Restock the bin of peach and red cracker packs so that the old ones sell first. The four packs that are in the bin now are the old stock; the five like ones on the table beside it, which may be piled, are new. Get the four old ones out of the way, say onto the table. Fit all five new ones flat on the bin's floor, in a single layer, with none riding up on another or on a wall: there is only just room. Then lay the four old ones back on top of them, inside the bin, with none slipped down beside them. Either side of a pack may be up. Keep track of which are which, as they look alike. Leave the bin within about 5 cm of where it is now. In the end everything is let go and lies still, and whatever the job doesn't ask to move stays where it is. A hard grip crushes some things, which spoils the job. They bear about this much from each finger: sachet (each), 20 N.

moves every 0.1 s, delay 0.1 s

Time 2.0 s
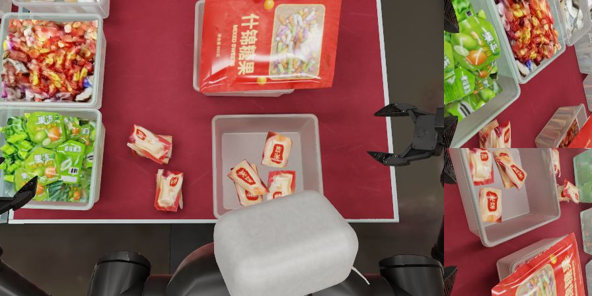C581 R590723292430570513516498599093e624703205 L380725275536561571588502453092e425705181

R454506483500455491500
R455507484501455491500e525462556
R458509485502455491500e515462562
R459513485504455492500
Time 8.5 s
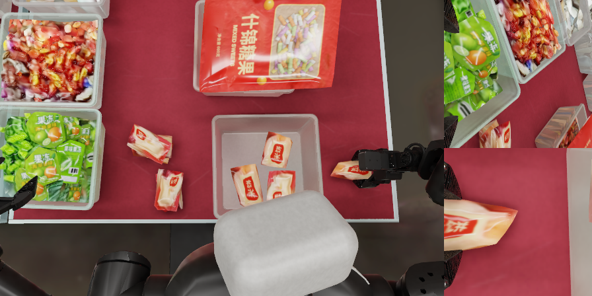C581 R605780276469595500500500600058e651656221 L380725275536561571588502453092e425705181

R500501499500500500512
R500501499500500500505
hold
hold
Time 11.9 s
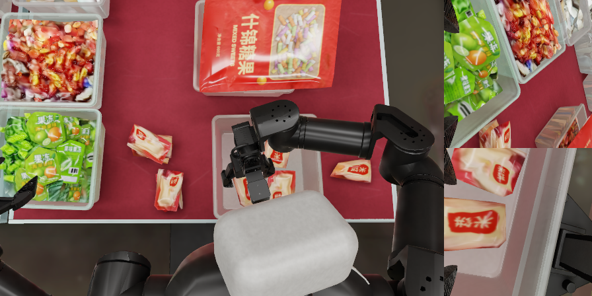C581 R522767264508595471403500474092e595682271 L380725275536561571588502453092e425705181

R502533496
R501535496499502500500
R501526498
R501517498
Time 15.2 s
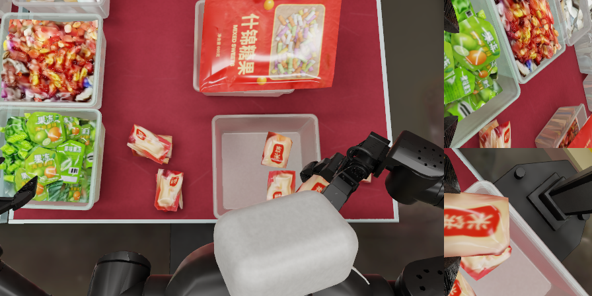C581 R568744257478595478428499569071e649656225 L380725275536561571588502453092e425705181

R568514485499532499500
R562530486499531499500
R556541487499530499500
R540554487498527500500e500497502
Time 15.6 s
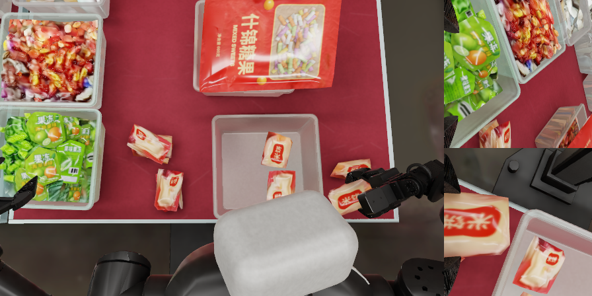C581 R597755254470595493471498596071e653640204 L380725275536561571588502453092e425705181

R529563489498525500500e502513516
R513557490497518500500
R505547492498512500500
R499530497500505501500
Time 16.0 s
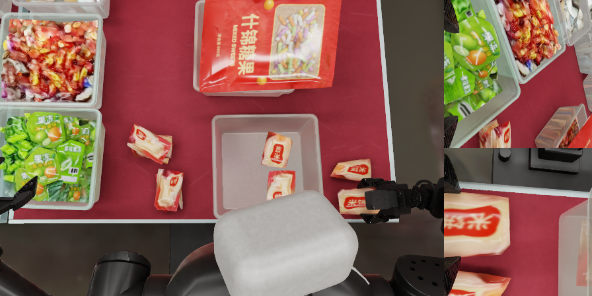C581 R604775252470595500497499600071e653643207 L380725275536561571588502453092e425705181

R500520496
R500509500499500500516
R499502500499500500516
R500499501500500500512
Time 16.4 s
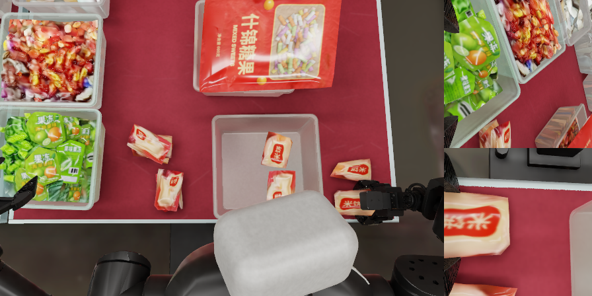C581 R605782251469595500499500600077e653648210 L380725275536561571588502453092e425705181

R499499502501500500505
R499499502
hold
hold
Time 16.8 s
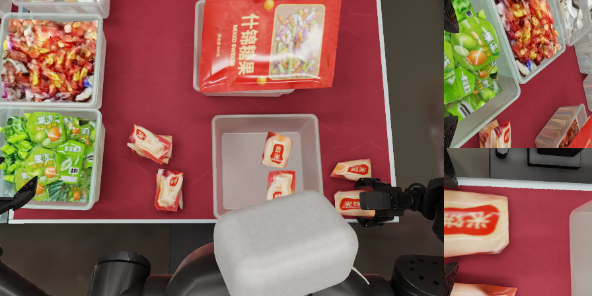C581 R605782251469595500499500600086e653648209 L380725275536561571588502453092e425705181

hold
R500487501
R500473500500499500500
R496454502500489500500
R491441504500479500500
R477438511502473500500
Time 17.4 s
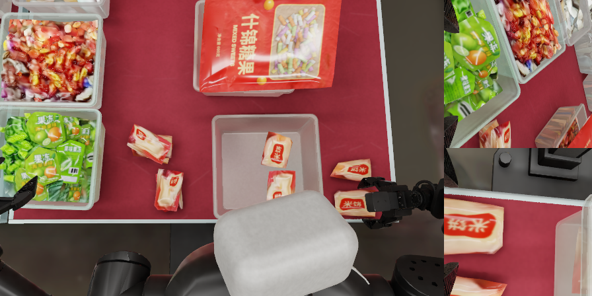C581 R603768250470595495488502599086e653641206 L380725275536561571588502453092e425705181

R467442513502470500500
R450457517502467501500
R441472521502466501500
R431486520501465502500
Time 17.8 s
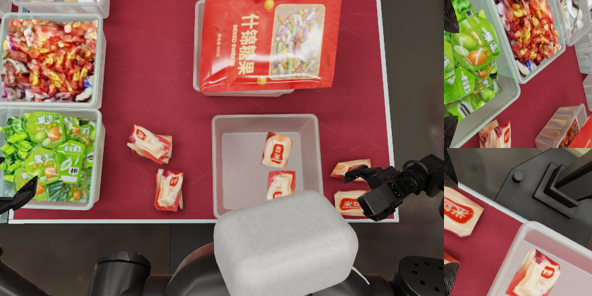C581 R589748253475595482446502584086e652643210 L380725275536561571588502453092e425705181

R431496521501465502500
R432510520501467502505
R435520519501468501505e453575561
R450535512500472501505e452561545
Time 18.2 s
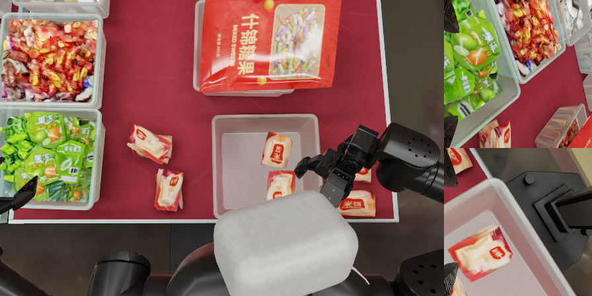C581 R562749261486595473412501547088e644668234 L380725275536561571588502453092e425705181

R462545508499478502500
R485540503499486499500
R494530501499491499500
R499515500500496499500
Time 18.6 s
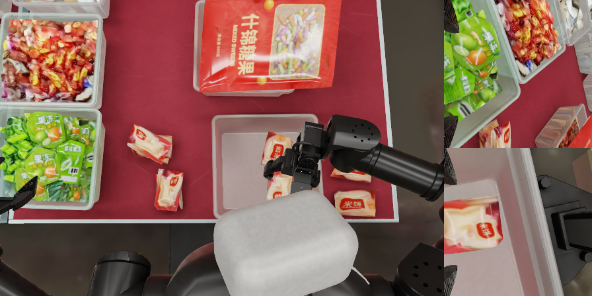C581 R549764263494595470402500520091e628685246 L380725275536561571588502453092e425705181

R499505499
hold
hold
hold
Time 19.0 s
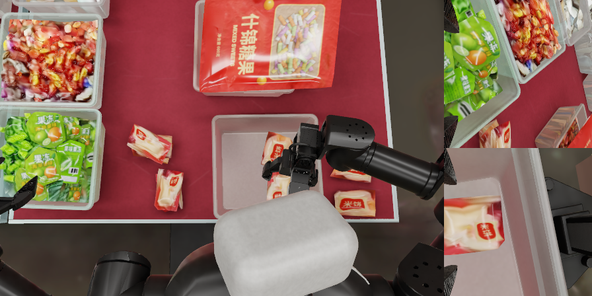C581 R549766263495595470402500518091e626687247 L380725275536561571588502453092e425705181

R499513497499497499500
R498525494499495498500
R498534493499495497500
R500536494499494496500
R501527496499497497500
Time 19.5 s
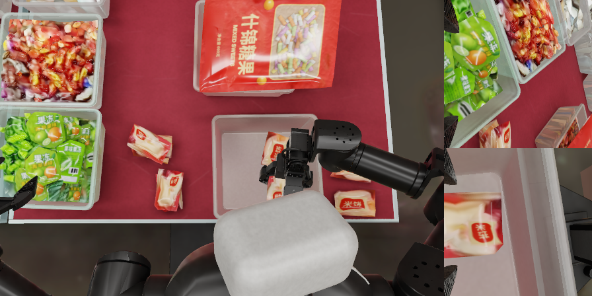C581 R548776262500595470401504511091e622690248 L380725275536561571588502453092e425705181

R500518498
R500508500499500500495
R500502499499499500495
R500499500500500500490
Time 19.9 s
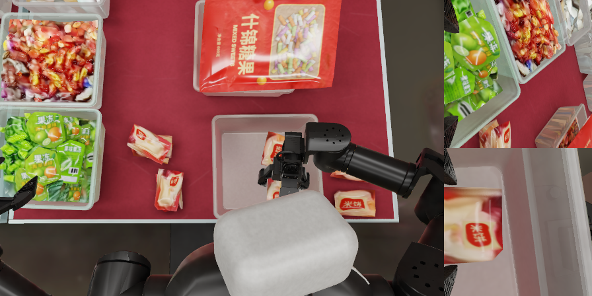C581 R549783261502595469401505510090e619692249 L380725275536561571588502453092e425705181

R500499500500500500490e501495505
R500499500500500500490e502494505
R501498501500500500490
R501499500500500500490
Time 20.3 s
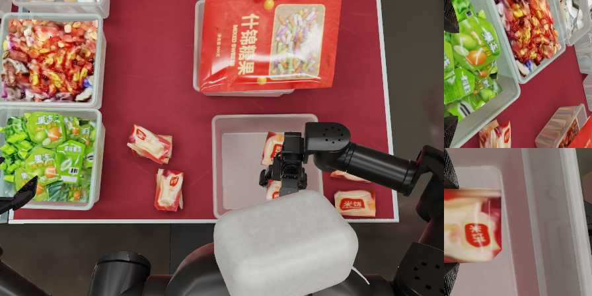C581 R548782261502595469401505510080e619691250 L380725275536561571588502453092e425705181

R501499500500500500490
R500500500500500500490
R500500500500500500495
R500500500500500500495
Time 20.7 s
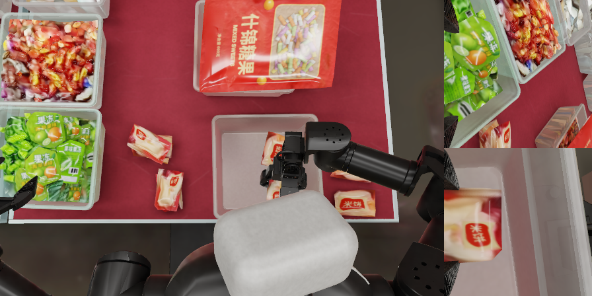C581 R549782261502595469401505510078e619691250 L380725275536561571588502453092e425705181

R500500500500500500495
R499485500500501500505
R499470500500503500500
R502449506501509501500
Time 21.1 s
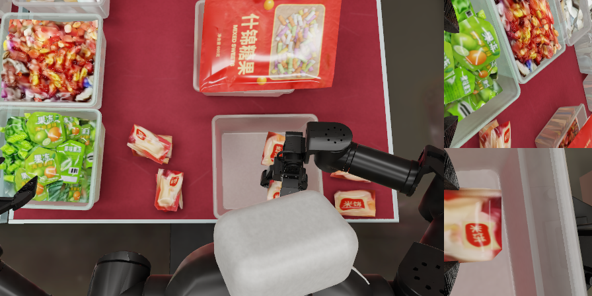C581 R549777261502595468401506512078e623688249 L380725275536561571588502453092e425705181

R506436509501515500500
R516433519501519500500
R523436525501520501500
R538451538502523500500
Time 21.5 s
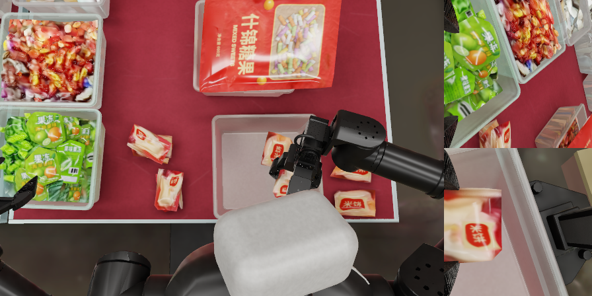C581 R553754265494594468406506534078e631680247 L380725275536561571588502453092e425705181

R545464545502524500500
R552481550502526500500
R555492552502527500500e515477487
R556504550500528499500
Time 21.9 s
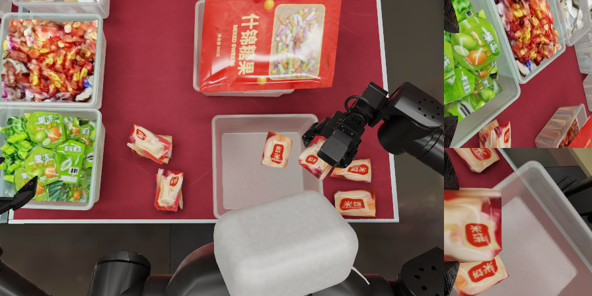C581 R574742286482595474427505568078e641669240 L380725275536561571588502453092e425705181

R556510550500527499500
R553521547500527500500
R552528546501527500500
R547537541500525500500
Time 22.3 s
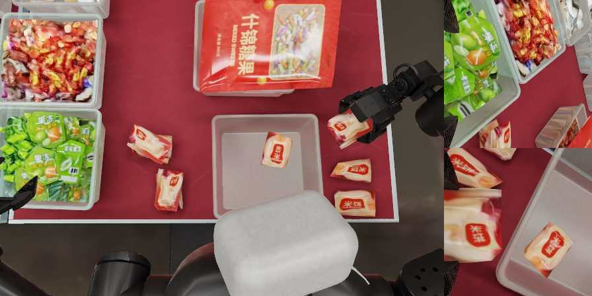C581 R593748304474595482455505589078e642667240 L380725275536561571588502453092e425705181

R544542539499524500500
R540549535499522500500
R537553532499521500500
R528549522499515500500
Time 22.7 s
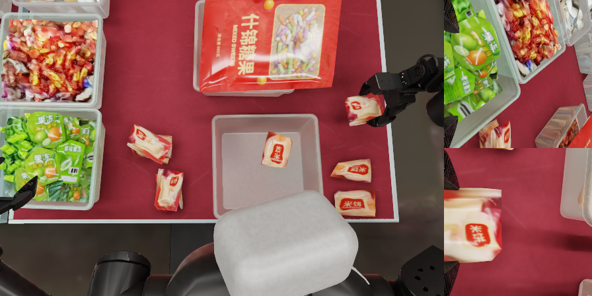C581 R610766321470595492487504599078e635674246 L380725275536561571588502453092e425705181

R520543515499511500500e467524524
R511529508500506500500e475517516
R501520501
R500509500500501500515
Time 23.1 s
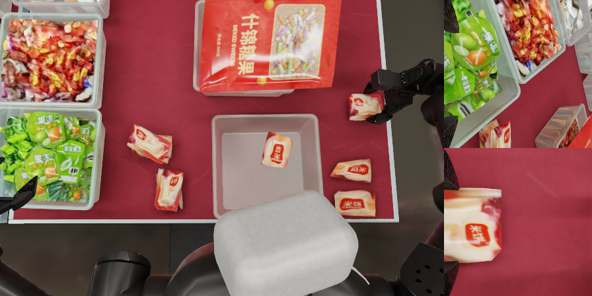C581 R617782326469595495500505600078e624682254 L380725275536561571588502453092e425705181

R499502500500500500515
R500499501500500500512
R500500501500500500506
hold
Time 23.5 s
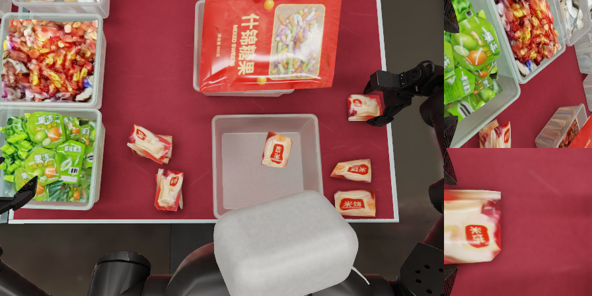C581 R617782326469595495500505600092e623682254 L380725275536561571588502453092e425705181

hold
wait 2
R499485500500499500500
R499470501500498500500
R494450499501491500500
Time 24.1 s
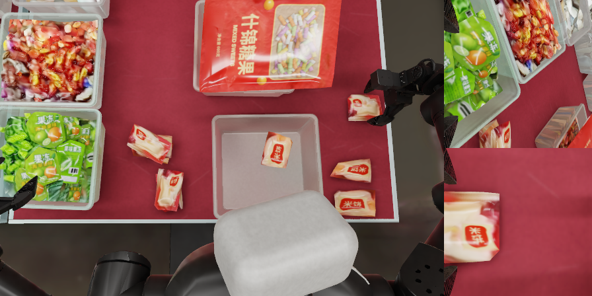C581 R616779326469595494499506600092e626681253 L380725275536561571588502453092e425705181

R487436496501485500500
R480430495502481500500
R476431492502479501500
R466437487502476501500
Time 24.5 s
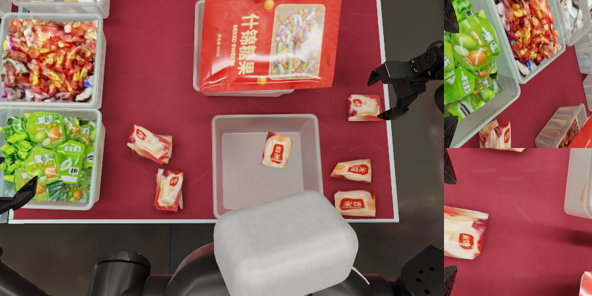C581 R611754323471595488477506597092e635672248 L380725275536561571588502453092e425705181

R459443484503475500500
R447457478502474501500
R441469475502474501500
R435486471501473501500
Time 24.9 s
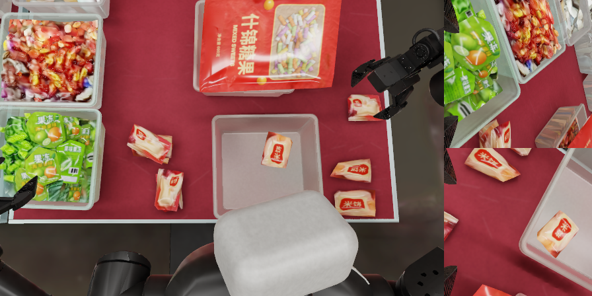C581 R593733314476595480444503583092e637668248 L380725275536561571588502453092e425705181

R433498470501473501500
R435515470500474501500
R438526471500474501500
R447542473500475501500e474515521
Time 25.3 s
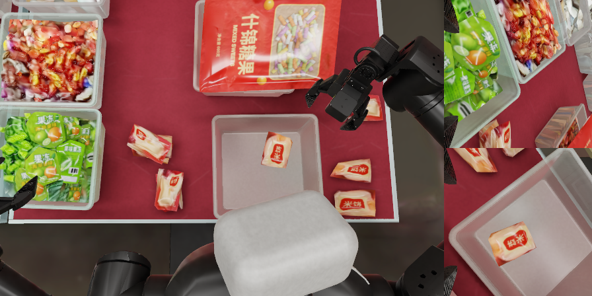C581 R566734302484595474417501556092e631672254 L380725275536561571588502453092e425705181

R454552476500477501500e471515520
R468557482499481499500
R474558485499483500500
R485547490499489500500
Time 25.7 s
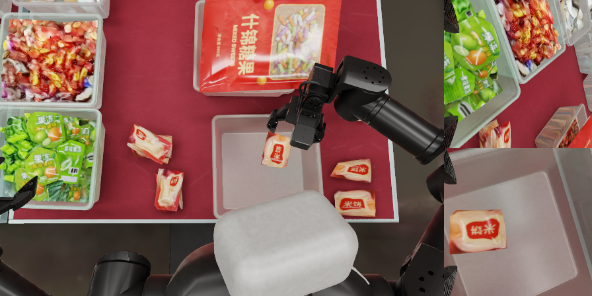C581 R549755294492596472404499526092e619679261 L380725275536561571588502453092e425705181

R491533493498494500500
R496516497
R499506498e498497503
Re501495503
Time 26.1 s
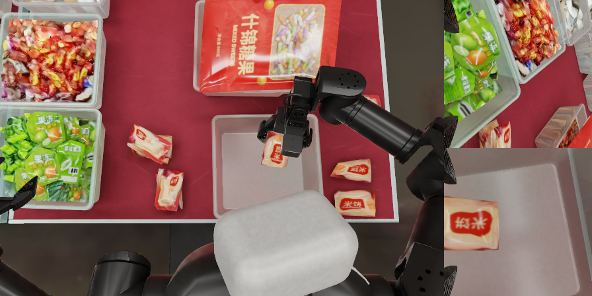C581 R546766291494595469402500518092e612683263 L380725275536561571588502453092e425705181

R502500501
hold
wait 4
R500512499500502500500
R500525498500503500500
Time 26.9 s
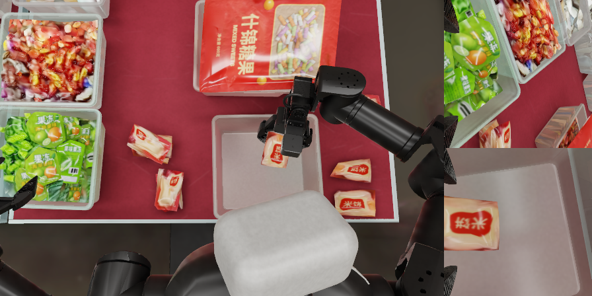C581 R546767292494595470402499519092e612683263 L380725275536561571588502453092e425705181

R500534495500504499500
R499536495500505499500
R499527496
R500518497
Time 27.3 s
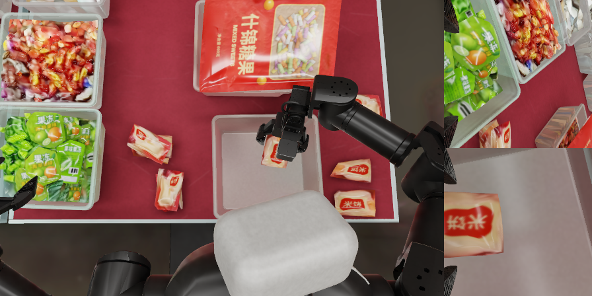C581 R546779291492595471403500525092e610687262 L380725275536561571588502453092e425705181

R499507499500499500495
R500502499500499500495
R499499500500499500490
R499499500500500500490
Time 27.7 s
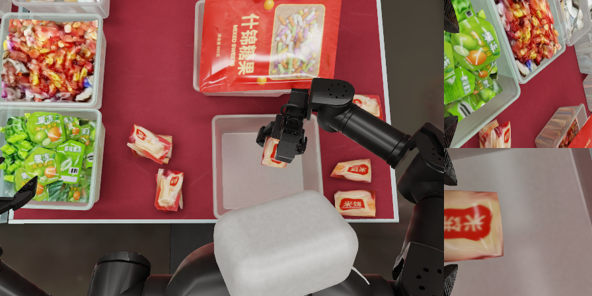C581 R546782290492595470403500525087e609688261 L380725275536561571588502453092e425705181

R499499500500500500490
R499498500500499500490
R500498500500499500490
R499499500500500500490
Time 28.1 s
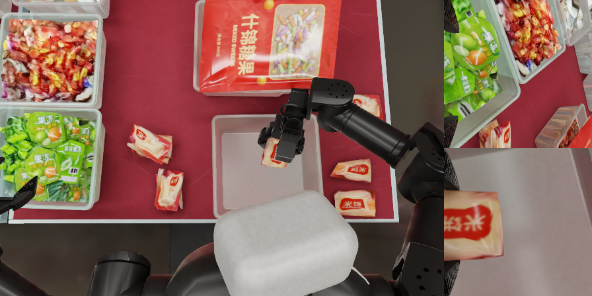C581 R546782290493595470403500525078e609688261 L380725275536561571588502453092e425705181

R499499500500500500490
R500499500500500500490
R500500500500500500490
R500500500500500500495
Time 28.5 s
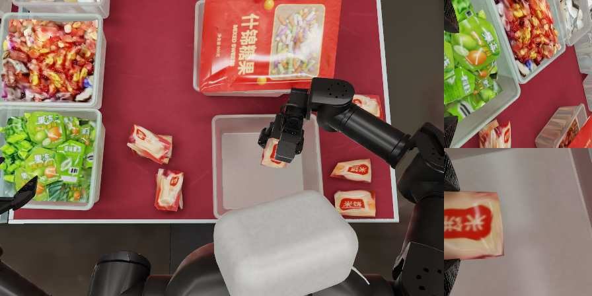C581 R546782290493595470403500525075e609688261 L380725275536561571588502453092e425705181

R500500500500500500495
R500485500500502500495
R500470500500503500505
R504449502501511501500
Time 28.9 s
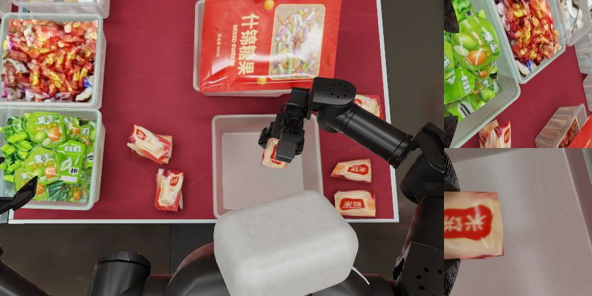C581 R546778290492595470404501527074e612686260 L380725275536561571588502453092e425705181

R508435503501519501500
R524434505501523501500
R535438505501525501500
R555457507501528500500
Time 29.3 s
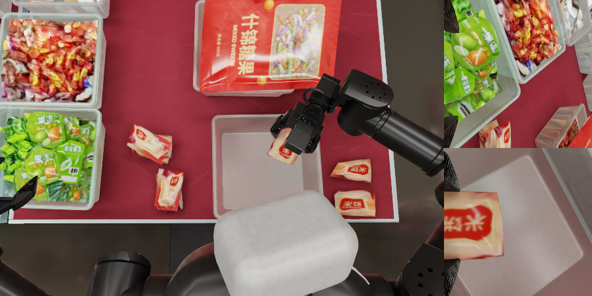C581 R552754291483595473416500554074e627678253 L380725275536561571588502453092e425705181

R565472508501528500500
R572494507500530499500
R571507508501531499500
R566528505499530499500
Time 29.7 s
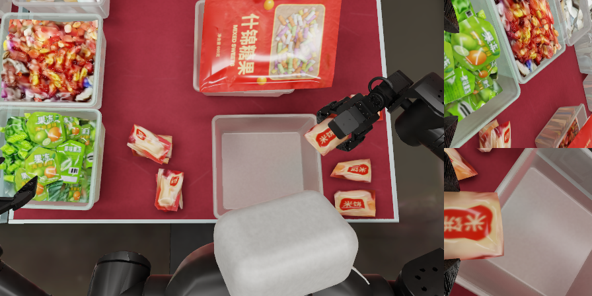C581 R578745296474595484446499584074e643667238 L380725275536561571588502453092e425705181

R562542505499529499500e509497473
R549557501499527500500e503510482
R539564499499526500500
R524560496498519500500
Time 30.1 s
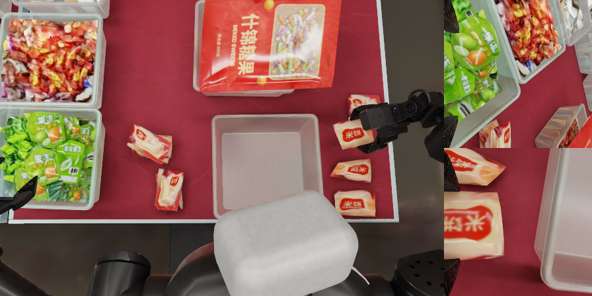C581 R601763300469595497484498599074e647665228 L380725275536561571588502453092e425705181

R514552496498512500500
R505535497499506500500
R502522497
R500510500500500500516
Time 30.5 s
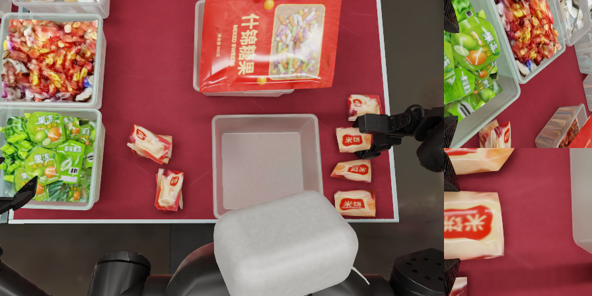C581 R606780300469595500500500600074e645672228 L380725275536561571588502453092e425705181

R500504499500500500516
R501501500500500500512
R501501499500500500505
R501483499
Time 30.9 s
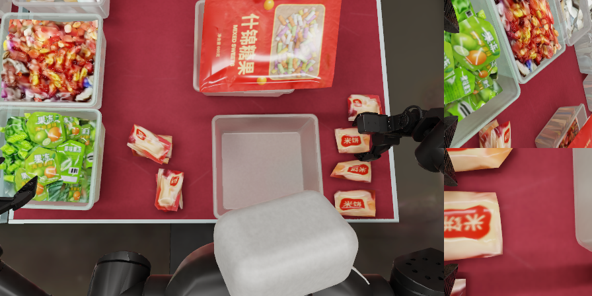C581 R606782300469595500500500600089e645672229 L380725275536561571588502453092e425705181

R500466499
R501460503
R500464503
R500480502
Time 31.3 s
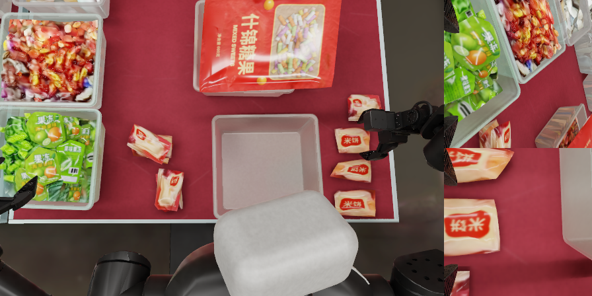C581 R606770299469595500500500600090e647667227 L380725275536561571588502453092e425705181

R500493502
hold
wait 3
L514500497499508501500
L528500495497516502500
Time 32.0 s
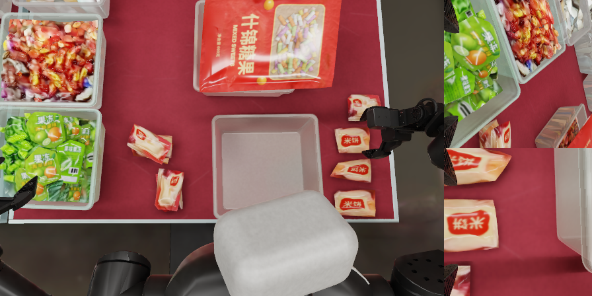C581 R606767300469595500500500600090e648665226 L381725275537561570587503451092e424704181

L544501492495529504500e476476487
L555501490494540506500e466468490
L555505485492544509500
L553505487493544509500
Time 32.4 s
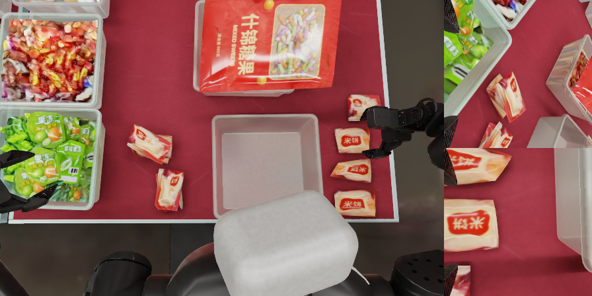C581 R606767300469595500500500600090e648665226 L400725272559568543556503418092e415696178

L550507490496544509500e463464516
L547510489497545510500e462460523
L545514487498546511500
L544515488500546510500
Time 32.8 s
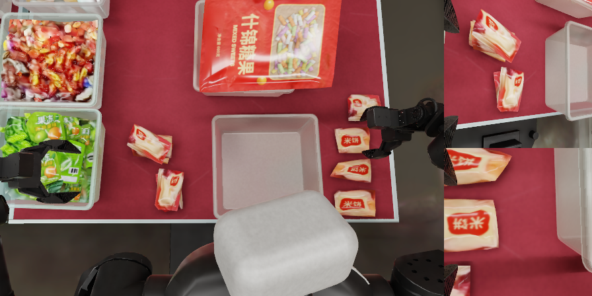C581 R606767300469595500500500600090e648665226 L421727268562578499495503400092e401683186

L543518490502545509500e473460546
L542521490503545509500e473445557
L539525486503547509500
L537528486505547509500
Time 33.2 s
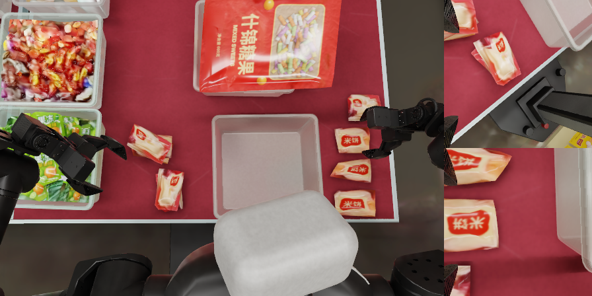C581 R606767300469595500500500600090e648665226 L439734266542586470436504423092e392670205

L534535485507550509500e525555541
L552540492510554504500e534563546
L554542498511552501500e535547550
L547542497509546500500e534533545
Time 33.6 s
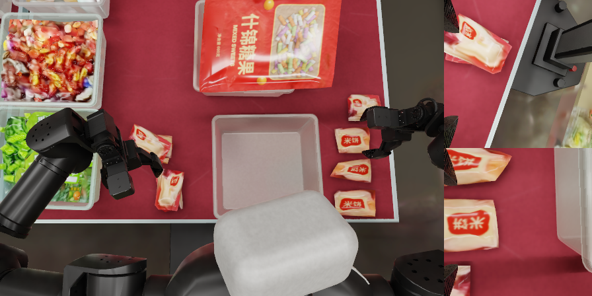C581 R606767300469595500500500600090e648665226 L454751262505593464401500486092e398680223

L532533495505530500500
L521523496503519499500
L510512498501509499500
L504503499e501498506
